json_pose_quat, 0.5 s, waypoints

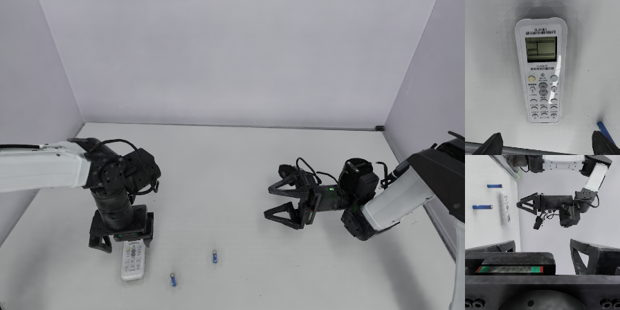R 273 -89 158, -15 99 2, 1 -2 100, 80. L 208 224 84, -1 0 -100, 17 -99 0, 75. Camera -165 1 671, 76 0 -66, 1 -100 2
{"right": {"position": [0.273, -0.089, 0.158], "rotation": [0.055, 0.049, -0.700, -0.711], "gripper": 0.080}, "left": {"position": [0.208, 0.224, 0.084], "rotation": [0.001, -0.996, -0.086, 0.006], "gripper": 0.075}}

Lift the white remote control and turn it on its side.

{"left": {"position": [0.205, 0.225, 0.036], "rotation": [-0.001, -0.996, -0.085, 0.008], "gripper": 0.076}}
